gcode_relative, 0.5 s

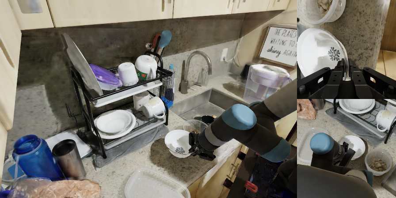R 329 252 100, 41 0 -91, -91 0 -41, 8. Camera 104 673 637, 66 -53 -53, -63 -78 -1

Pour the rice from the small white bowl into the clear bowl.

G91 G1 X-3.4 Y9.5 Z-26.5 A0.0 B0.0 C0.0 S0.0
